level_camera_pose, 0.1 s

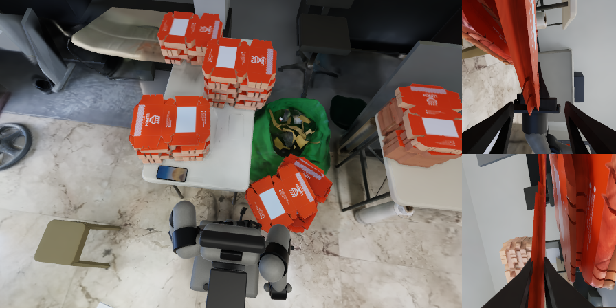R 338 1431 157, 42 -7 91, -15 98 15, 10. L 193 1401 161, 99 14 4, 15 -98 -13, 53. Camera 1244, 2 91 41, 100 -2 0
R584858289542493591485598515010 L548850290599514504515402487053

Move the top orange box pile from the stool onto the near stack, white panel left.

R585858289542492591486598515000 L551852286598516507517402492054
